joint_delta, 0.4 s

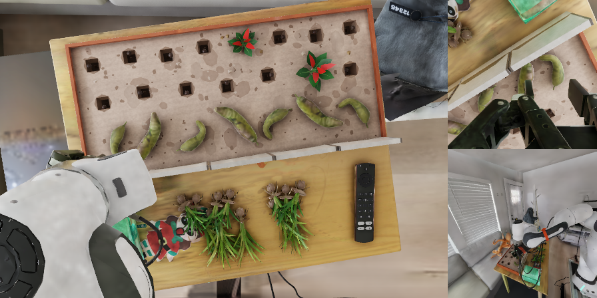R joints 7 1 20 -111 -5 116 53, 533 243 144, 9 -2 -100, 42 91 2, 42. Camera 602 102 777, -6 -5 -100, 0 -100 5

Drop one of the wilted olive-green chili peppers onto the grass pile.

R514604507630492437565501
